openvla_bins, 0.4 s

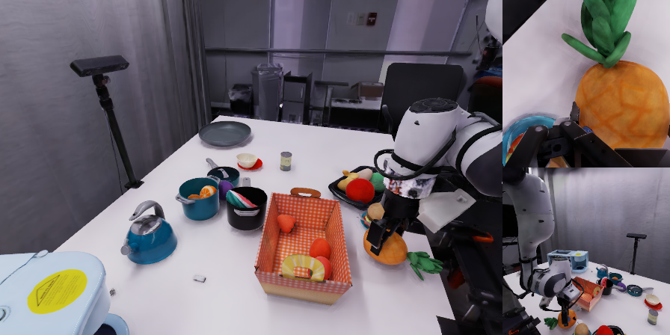R 323 186 637, 1 86 51, -85 27 -45, 76. Camera 525, 0 -86 -51

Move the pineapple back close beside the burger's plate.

130 124 125 128 128 128 255
